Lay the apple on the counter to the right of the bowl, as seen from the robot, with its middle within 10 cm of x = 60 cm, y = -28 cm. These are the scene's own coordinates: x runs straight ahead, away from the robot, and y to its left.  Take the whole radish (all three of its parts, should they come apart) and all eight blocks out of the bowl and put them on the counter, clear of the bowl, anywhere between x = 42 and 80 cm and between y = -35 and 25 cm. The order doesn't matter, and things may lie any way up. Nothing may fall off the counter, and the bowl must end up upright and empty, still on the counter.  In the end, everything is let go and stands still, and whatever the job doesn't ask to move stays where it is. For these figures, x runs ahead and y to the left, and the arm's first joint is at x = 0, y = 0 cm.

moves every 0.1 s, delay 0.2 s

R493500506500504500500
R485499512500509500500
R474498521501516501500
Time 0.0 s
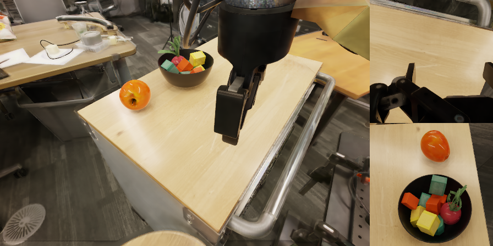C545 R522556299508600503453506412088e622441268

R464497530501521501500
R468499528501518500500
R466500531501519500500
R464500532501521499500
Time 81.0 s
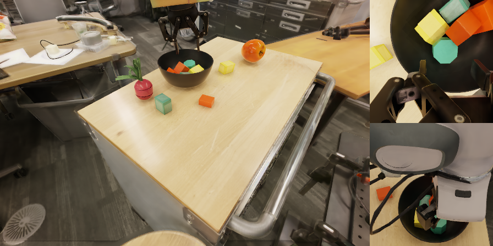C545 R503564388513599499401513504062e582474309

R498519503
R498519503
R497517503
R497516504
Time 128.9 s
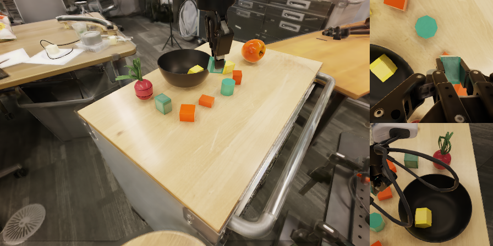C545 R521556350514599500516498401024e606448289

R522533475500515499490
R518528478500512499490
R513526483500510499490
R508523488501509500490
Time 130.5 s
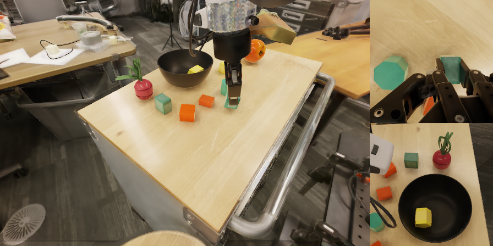C545 R531575340518598498488500401024e606448289

R500505499500501500520
R500504499500500500520
R500503499500500500512
R500502499
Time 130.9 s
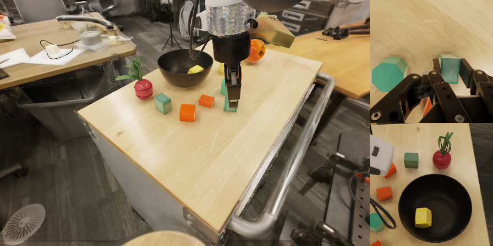C545 R531576340518598498488500401036e606448289

hold
hold
hold
hold
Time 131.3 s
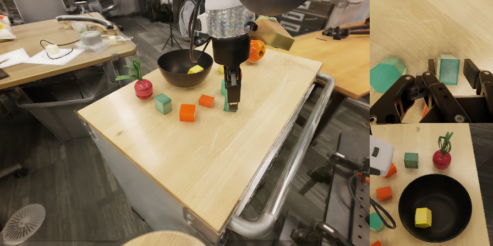C545 R531577340518598498488500401044e606448289

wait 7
R499489502500502500500
R498478504500504500500
R491464516500510500500
R485453526500517500500
R479456533499519500500
R475465536498520500500
R474478533496518500500
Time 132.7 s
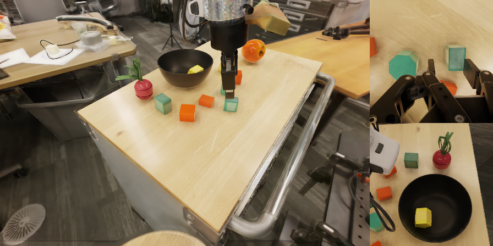C545 R528569345517598499478503402044e606448289

R471489534495518500516
R469496535495519501516
R469498535495518501513
R469499536495518501500
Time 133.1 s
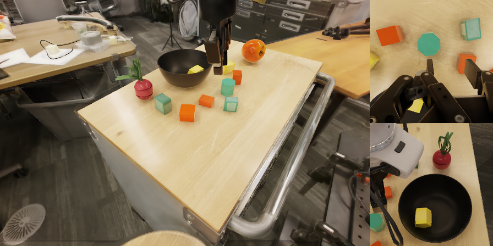C545 R522561356516599499461505408052e603451293

R469498536494518501500
R470498534494517501500
R476498525494512501500
R478499521494511501500
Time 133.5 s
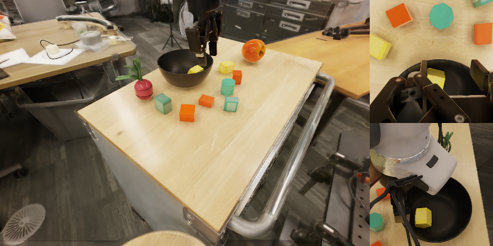C545 R515560368515599496446505416060e596457300

R480500517495510501500
R482499515495509501500
R484499513495508502500
R486499510494507502500
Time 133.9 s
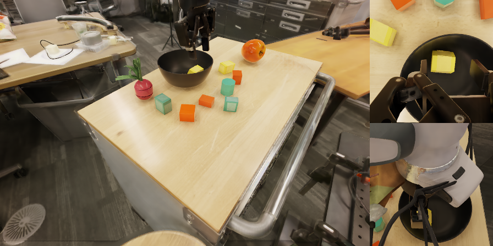C545 R510560375514599495437505422060e591463305

R489500506494505501500
R492502502494503501500
R494506499495502501500
R495508497495502501500
